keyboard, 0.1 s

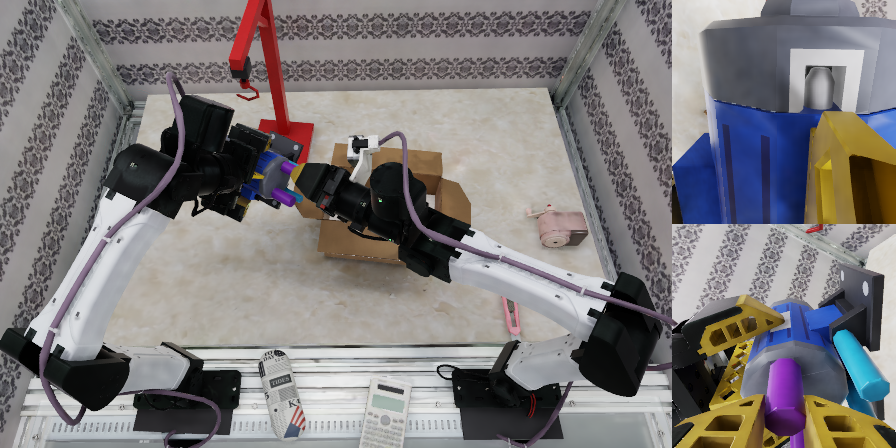R -68 615 433, -83 11 55, 30 91 28, 17. L -147 635 455, 31 77 56, 36 -64 68, 86. Camera 956, -2 87 49, 100 2 0

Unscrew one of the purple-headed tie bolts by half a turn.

R> i9 q1 l6 x17 L> x40
